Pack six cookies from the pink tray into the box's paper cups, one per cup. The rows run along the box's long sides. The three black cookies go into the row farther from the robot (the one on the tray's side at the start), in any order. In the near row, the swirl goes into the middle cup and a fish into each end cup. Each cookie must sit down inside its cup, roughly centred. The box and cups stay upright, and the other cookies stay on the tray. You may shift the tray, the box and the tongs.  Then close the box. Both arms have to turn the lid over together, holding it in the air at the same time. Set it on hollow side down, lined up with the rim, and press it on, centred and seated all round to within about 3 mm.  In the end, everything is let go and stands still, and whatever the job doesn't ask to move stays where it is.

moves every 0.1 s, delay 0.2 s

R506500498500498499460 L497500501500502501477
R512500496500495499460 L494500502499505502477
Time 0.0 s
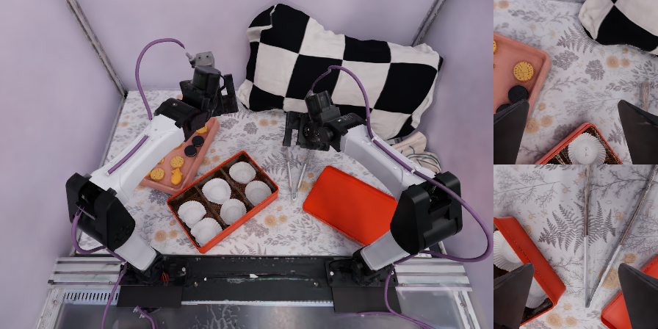C559 R534676375479580557597522504090 L473649395502550586599486506089

R525501491501490497460 L490500504498510504483
R538500486501485495482 L484500505497514506500
R536496486502484495487 L483499505497513506500
R536491485503481496500 L484497504497516507500
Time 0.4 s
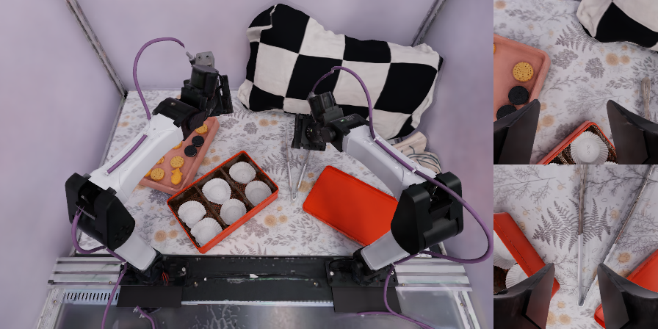C559 R540679373479581554598520508038 L471650396505552585599488501066

R534494482503479495500 L487495503498518507500
R537499478501478495500 L488492504498520507500
R540499478501477494500 L487491506499520507500
R539498478501476494500 L488491507499521507500
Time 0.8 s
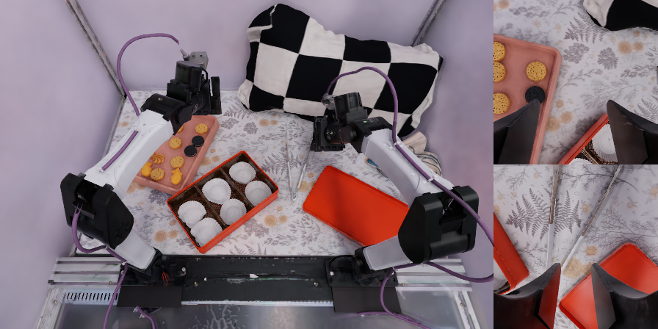C559 R551677371475581554597516520034 L466652397511556582599493491066

R537499477501475494500 L489495506498521507500
R536500476501474495500 L490500505498521507500
R536501475501474495500 L490502504498522507500
R534500476501474495500 L491504503498522507500
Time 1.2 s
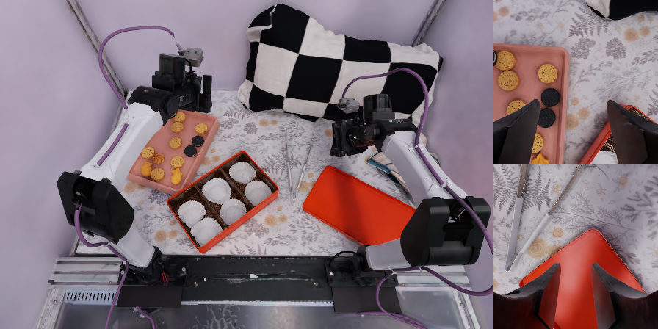C559 R566678366472582550593510535034 L460652400520560578597499476066

R534502477502474495500 L493505503498522507500
R533505479502473496500 L495507503498522506500
R532506482502474497500 L496508502498521506500
R529514484501474497500 L497510502498522506500
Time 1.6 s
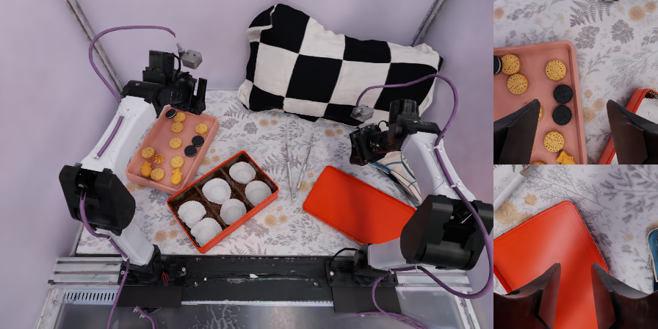C559 R581680358469584544585504553034 L456656402529565570591504458066

R525521485501473497500 L497511501498522506500
R520523486501475497500 L498511501499521506500
R515530488502475498500 L498514500498523506500
R511536489501476498500 L498517500498525507500
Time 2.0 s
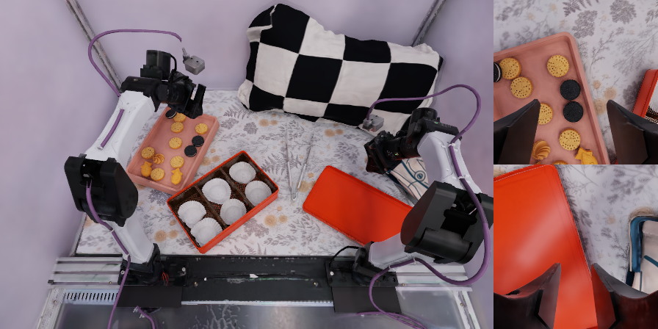C559 R592685354466586538574500567034 L455661403535570562583508445066

R503531490500480500500 L500511500498521505500
R499525494501484500500 L500514499498522505500
R498518498502488500500 L500516497497523506500
R497511498502491501500 L500519498497526507500
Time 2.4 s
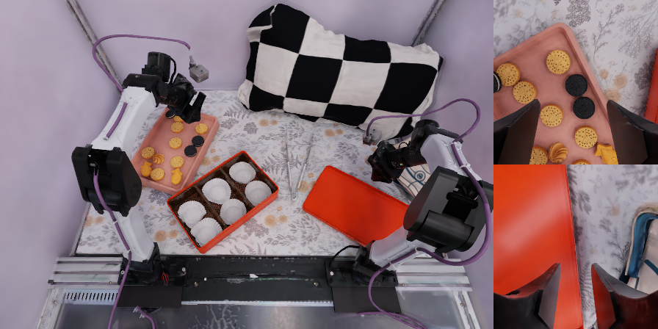C559 R598695351463588530560498580034 L454668403540575552571511430066

R497508498501494502500 L499524498495528508500
R496505497500497503500 L499527496494528508500
R495504496500498503500 L499527494494529508500
R495504495499499503500 L499527492494529507500
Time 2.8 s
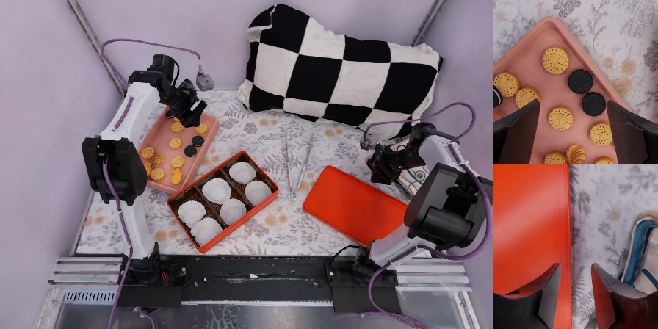C559 R599698351463588529554495584034 L454676404543581540553513417066

R494503494499499504500 L500526491493529507500
R495502496499499503500 L501524491493528506500
R496501497499499503500 L501522490493525506500
R496500498 L501517488494521505500
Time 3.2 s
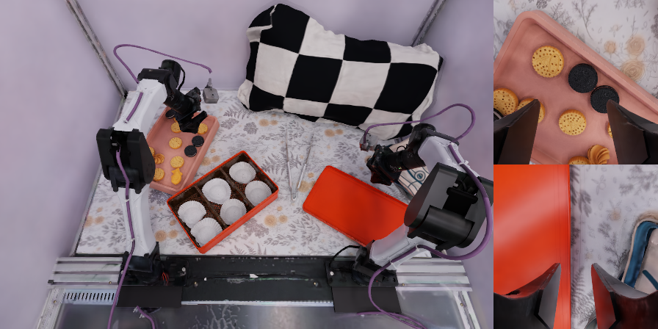C559 R599699351462588529553494585034 L453686405543587525530513405066

R497501498 L501513488494518504500
R497500498 L500509490495515504500
R498500498 L501507491496513503500
R499500498 L502508490495512503500
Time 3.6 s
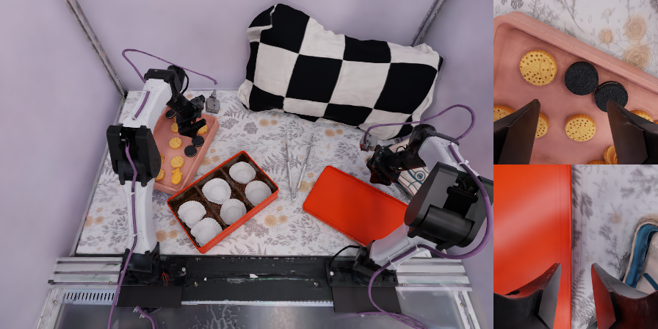C559 R598699351460587529552495585034 L453694404541590513510510401066

L503507489495511503500
L504506491495511503500
L504507491495510503500
L503505491496508502500
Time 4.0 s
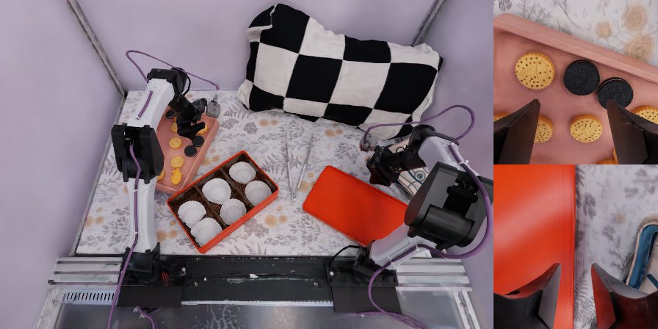C559 R598699350460587528552496585034 L453696404539592509502508400066

L503502490496506501500
L503499490496504501500
L503499490496503500500
L503499491496503500500
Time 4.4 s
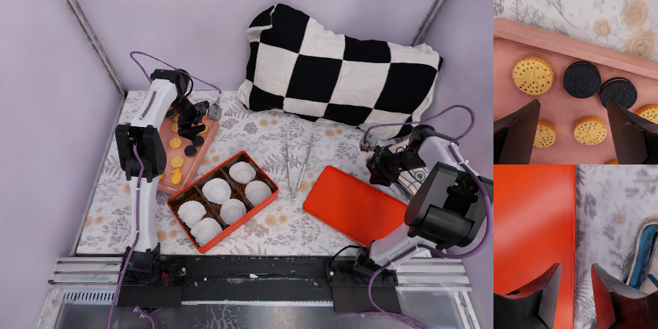C559 R598699350460587528552497585034 L453698404538593506496508400066

L504499491497503500500
L504499493497502500500
L503499494
L501499496
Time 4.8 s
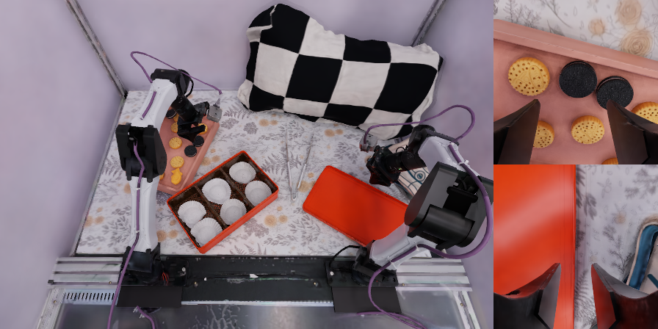C559 R598699350460587528552497585034 L453698402537593503494506400066

hold
hold
hold
hold
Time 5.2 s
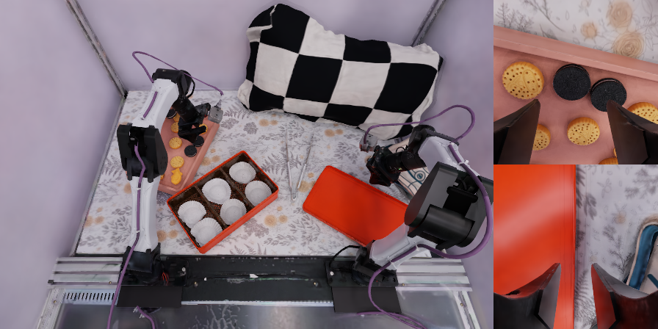C559 R598699350460587528552497585034 L454698401537593501493504400066

L499501502500497499485
L499502503500493499485
L499505505501487499490
L499509506501481499500
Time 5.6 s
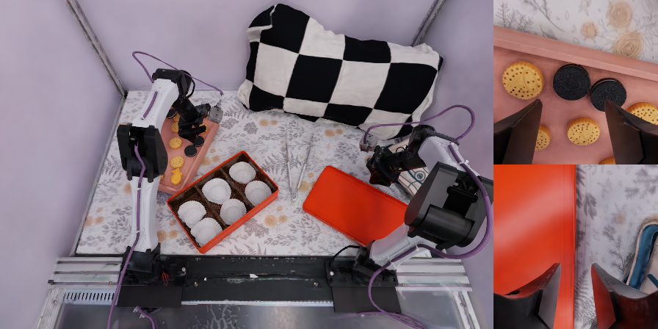C559 R598699350460587528552497585034 L454698401537593501494504400057

L499511507501481499500
L499503511505483499500
L500498513508488499500
L500498511508492499500
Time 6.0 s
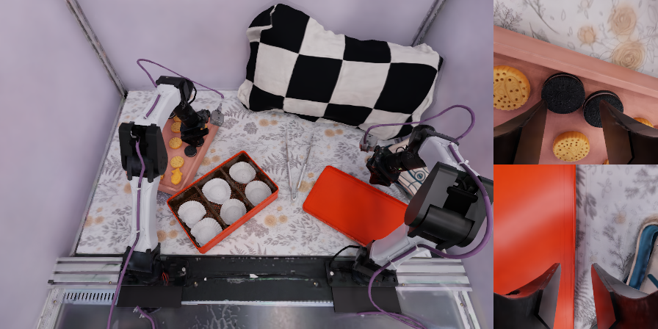C559 R598699350460587528552497585034 L453706400536593500505498400051

L500498510506495499500
L499501510505496499500
L499504508504496499500
L499507508504497499500
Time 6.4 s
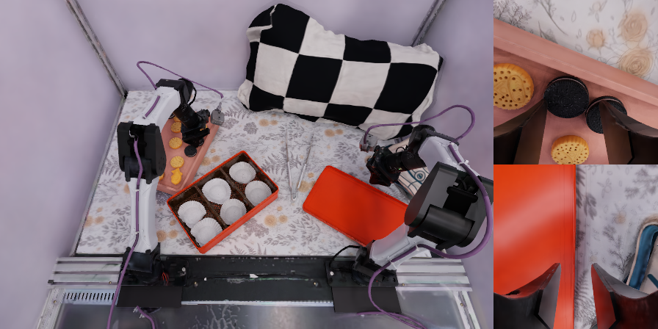C559 R598699350460587528552497585034 L453707401536593504511500401051

L499509507504497500500
L499511507504497500500
L500514507503497500500
L499513507503497500500
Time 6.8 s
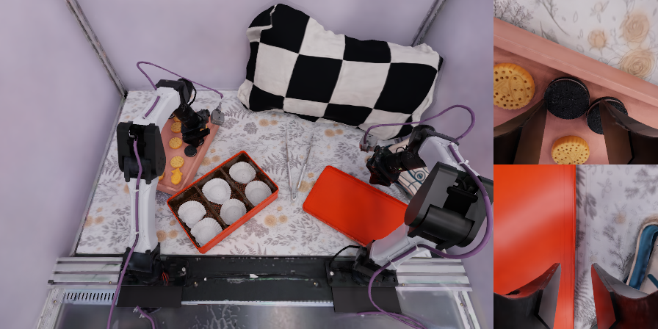C559 R598699350460587528552497585034 L453707401537593506511502401051

L499513507503497500500
L498513507502498500500
L499513507502498500500
L499513507502498500500
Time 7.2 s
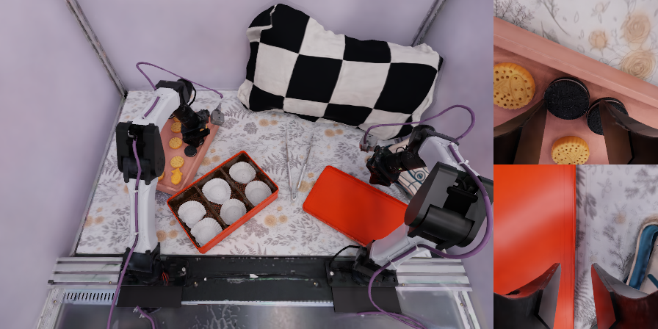C559 R598699350460587528552497585034 L453707401537593507512502401051

L499513507
L499513507
L499513507502498500500
L499511507
L499508507
L499500507
L499492507
L499483506502498500515
L499474506502498500515
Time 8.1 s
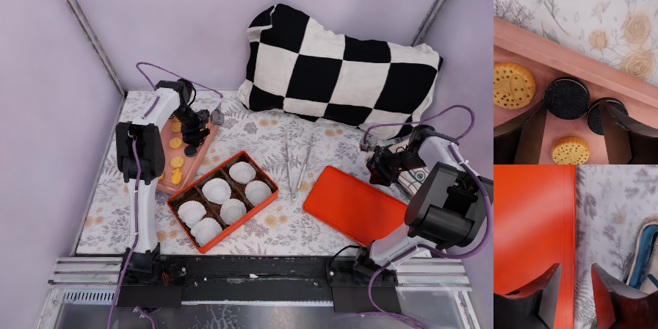C559 R598699350460587528552497585034 L453707401537593507512503401051

L499475502500498500510
L498480499
L497492496498498500500
L497501494497498501500
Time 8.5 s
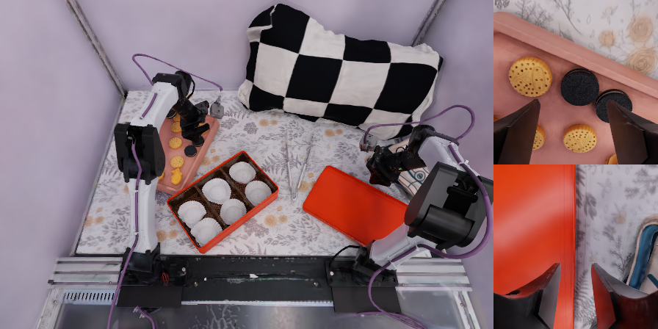C559 R598699350460587528552497585034 L454698405537592511512508401066

L497503496497498500500
L498503498
L498503498
L498502500
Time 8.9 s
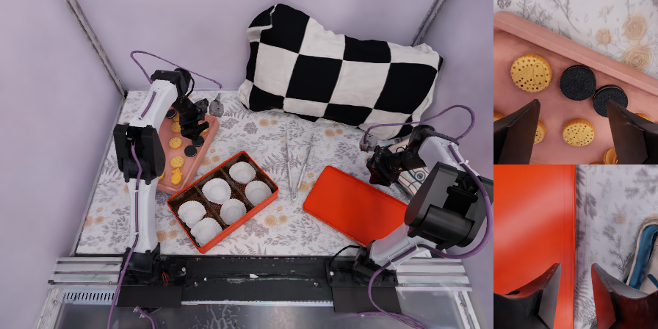C559 R598699350460587528552497585034 L454697403537592510512506401066

L498501501
L498500501
hold
hold
hold
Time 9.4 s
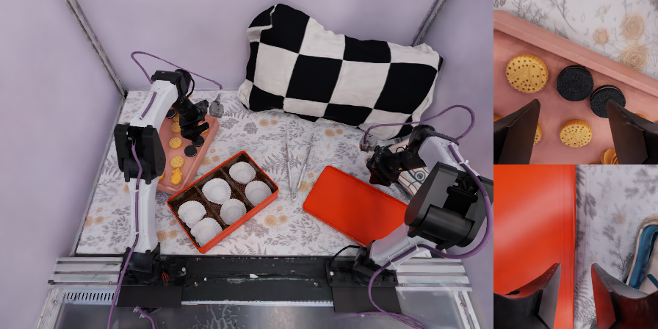C559 R598699350460587528552496585034 L454698403537593509512504401066

hold
hold
hold
hold
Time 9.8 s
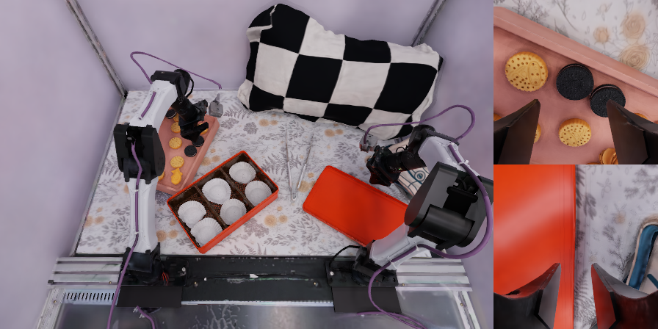C559 R598699350460587528552496585034 L453698403537593509514504401066

L500501501501497498489
L500503501502494495489
L499508501502490492492
L499509501504487489500
L501501506507489491500
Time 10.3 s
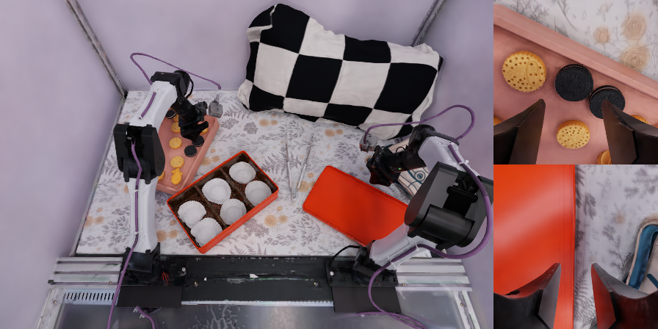C559 R598699350460587528552496585034 L452703402538592507518500402055

L505494511510493492500
L508492511509497495500
L508496508507500496500
L507499506506501497500
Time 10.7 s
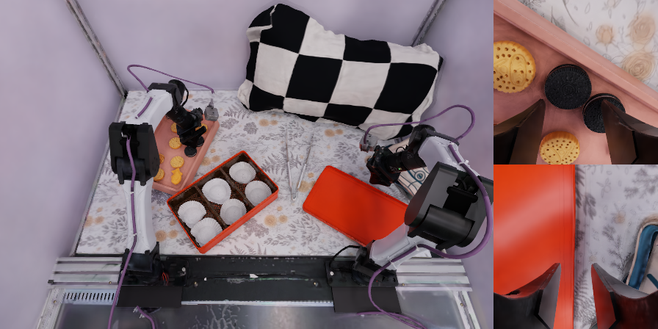C559 R598699350460587528552496585034 L450707401541590511527499404055

L506502506506501497500
L505505505506501498500
L505505505505501498500
L506508506505502498500
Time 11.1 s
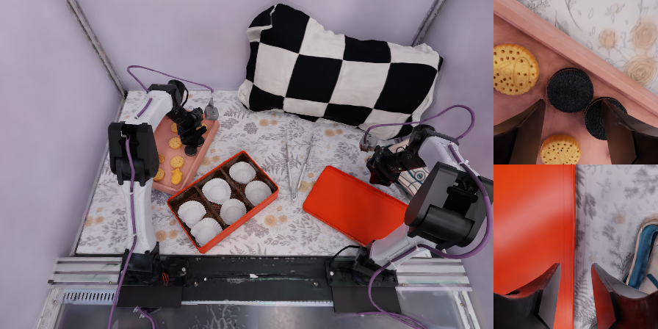C559 R598699350460587528552496585034 L451707402543589513529500404055

L506511506505502499500
L506511506505502499500
L506511506504502499500
L505511506504502499500
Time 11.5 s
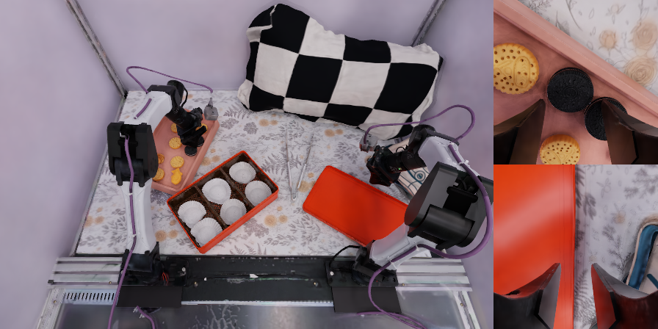C559 R598699350460587528552496585034 L451707402543589514529501404055

L505511506504502499500
L505511506504502499500
L505511506504502499500
L506511506504502499500
L506511506504502499500
L506511506504502499500
L505509506504502499500
L505507506504502499500
L505499505504502499500
L506491505504502499500
L506481505504502499511
L506472505504502499511
L505470504504502499508
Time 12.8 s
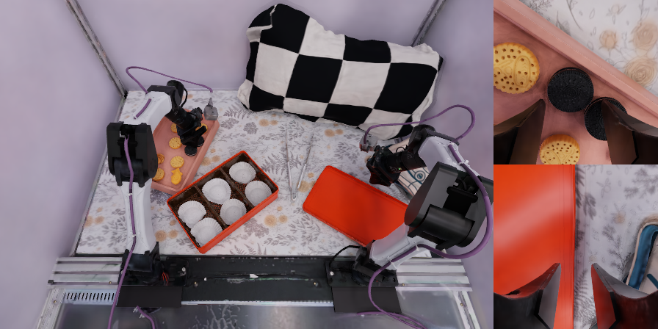C559 R598699350460587528552496585034 L451706402543589515530502405058

L505475500502502499500
L505484495
L504488495
L504491496
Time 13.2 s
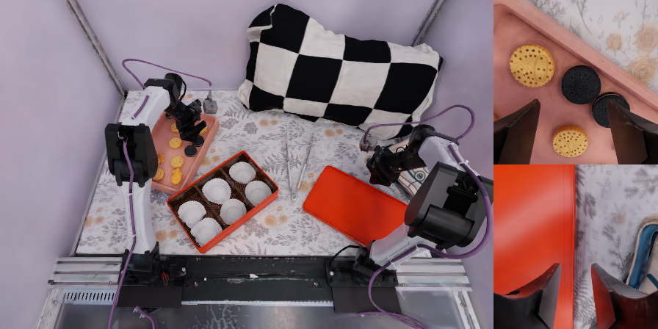C559 R598699350460587528552496585034 L451700405543588518530504405066

L505492498
L505492499502502499500
L505491500502502499500
L504492500502502499500
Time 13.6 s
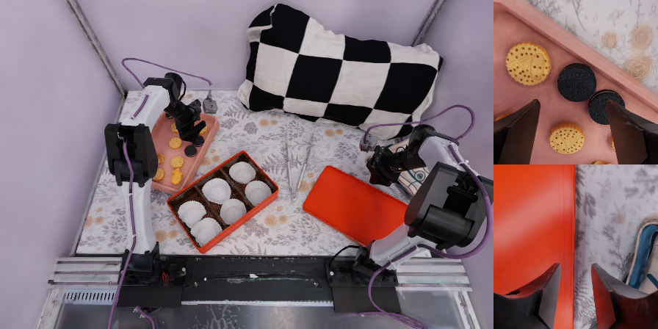C559 R598699350460587528552496585034 L451700404543589516530503405066

L504492500502502499500
L503493500
L502493500
L501493501
L501494501
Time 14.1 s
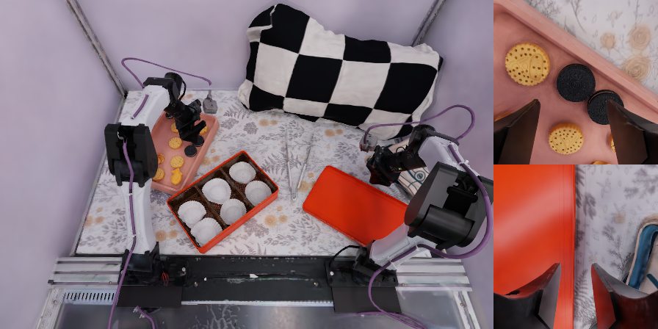C559 R598699350460587528552496585034 L451699403544588516529503404066

L500495501
L500496501
hold
hold
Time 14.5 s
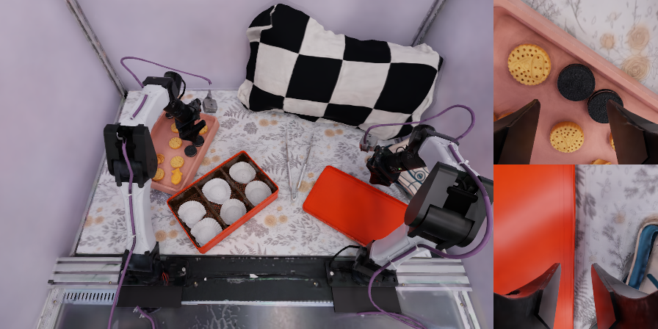C559 R598699350460587528552496585034 L451698403544588517529504404066

hold
hold
L501503500501500497489
L502504499501500494489
